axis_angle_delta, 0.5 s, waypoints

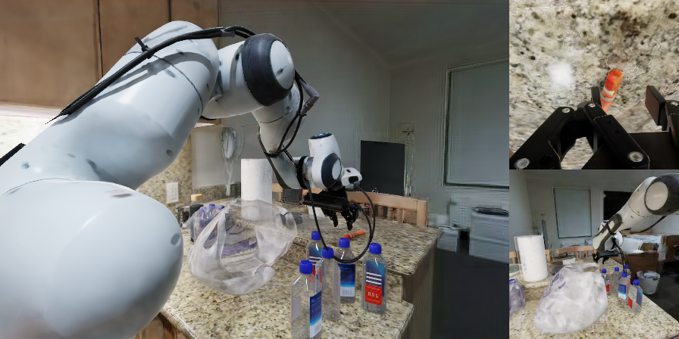R 810 -13 178, 44 -8 -89, 19 98 1, 49. Camera -67 -265 435, 81 59 -7, 59 -81 -1

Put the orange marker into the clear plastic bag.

position: 3.2 -0.6 -4.4; rotation: -0.56 -0.68 -0.47 1.6; gripper: 4.9
